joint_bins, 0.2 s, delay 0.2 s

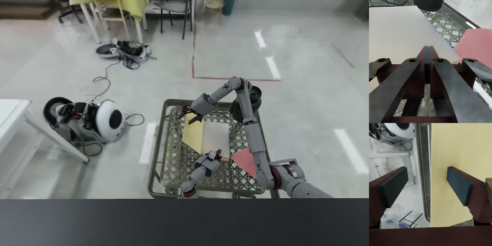R joints 134 -99 -96 -66 31 98 26, 596 -7 168, 8 57 -82, -12 -81 -57, 57. L joints -77 -107 153 -80 53 38 -50, 466 -182 60, 66 -54 -52, -56 -82 13, 0. Torso joints 530. Base. Head 0 55. Camera 113 -1 819, 58 0 -82, 0 -100 0

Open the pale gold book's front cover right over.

128 126 119 144 133 111 127 184 129 129 127 129 133 123 125 0 128 128 128 128 128 128
